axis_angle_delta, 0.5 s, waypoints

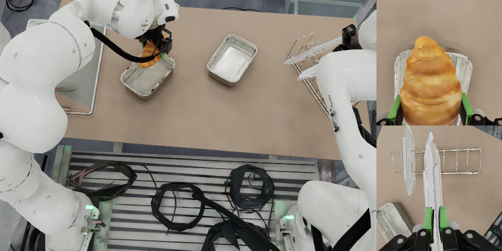R 379 -407 347, 38 -17 -91, -83 -50 -25, 5. L 518 147 122, 0 -1 -100, -46 -89 0, 63. Camera -149 10 1114, 37 1 -93, 5 -100 1

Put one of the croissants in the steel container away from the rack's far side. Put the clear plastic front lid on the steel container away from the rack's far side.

right position: 0.2 1.8 -0.1; rotation: 0.57 -0.70 0.43 2.7; gripper: 0.0
left position: 1.0 -7.6 0.0; rotation: 0.02 0.96 0.28 0.4; gripper: 2.3
